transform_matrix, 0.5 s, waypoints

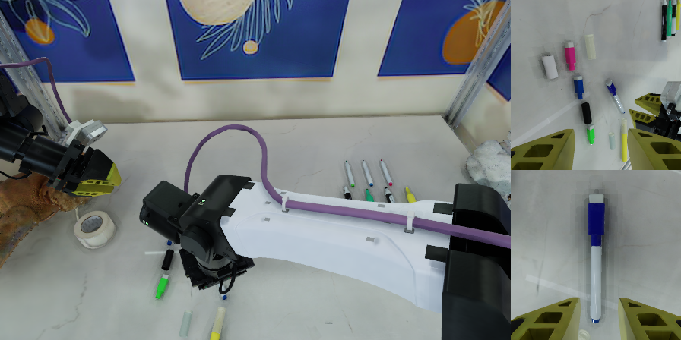R 278 96 48, 23 7 -97, 34 -94 1, 25. L 407 288 143, 0 -74 -67, -19 -66 73, 34. Camera 40 38 560, 68 -3 -73, -4 -100 0
right matrix: 0.910 0.343 0.233 0.278 0.336 -0.939 0.074 0.096 0.244 0.011 -0.970 0.048; gripper: 0.025
left matrix: 0.983 -0.185 0.003 0.407 -0.122 -0.660 -0.741 0.288 0.140 0.728 -0.671 0.143; gripper: 0.034

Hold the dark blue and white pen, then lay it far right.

right matrix: 0.914 0.335 0.227 0.279 0.327 -0.942 0.075 0.100 0.239 0.005 -0.971 0.024; gripper: 0.024
left matrix: 0.983 -0.183 0.003 0.407 -0.120 -0.660 -0.741 0.288 0.138 0.728 -0.671 0.143
